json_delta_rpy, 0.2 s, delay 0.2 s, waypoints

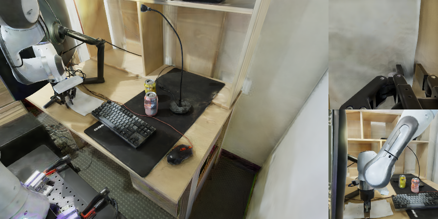R 398 417 15, 0 0 -100, -100 0 0, 27. Camera 99 -469 627, 61 45 -65, 59 -81 -1

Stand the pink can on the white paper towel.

{"arm": {"position": {"x": 0.4, "y": -1.1, "z": 4.2}, "rotation": {"roll": 0.1, "pitch": 0.1, "yaw": -0.2}}}
